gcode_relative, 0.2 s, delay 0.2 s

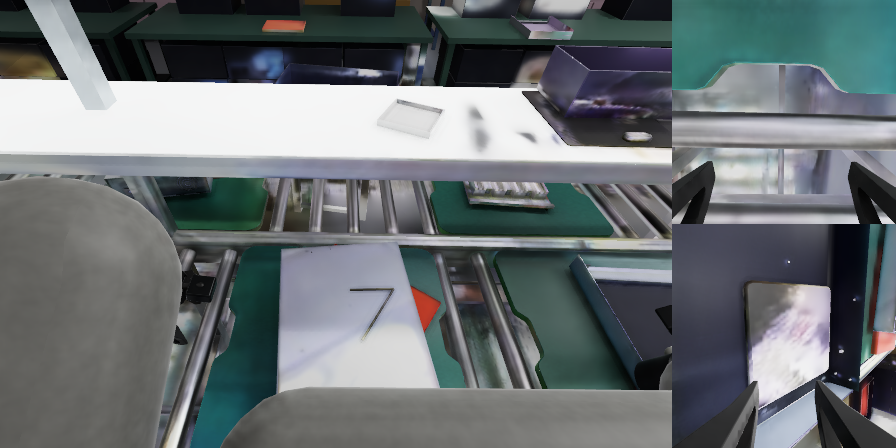R 276 -583 98, 24 -72 -65, -4 -68 73, 35. L 386 350 61, 0 -29 -96, -100 0 0, 85. Base. Camera 64 62 666, 70 0 -71, 1 -100 1

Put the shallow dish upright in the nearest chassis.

T1 G91 G1 X2.3 Y4.3 Z19.5 A-0.5 B0.0 C0.5 S35.7
T2 G91 G1 X0.0 Y0.0 Z0.0 A0.0 B0.0 C0.0 S85.7
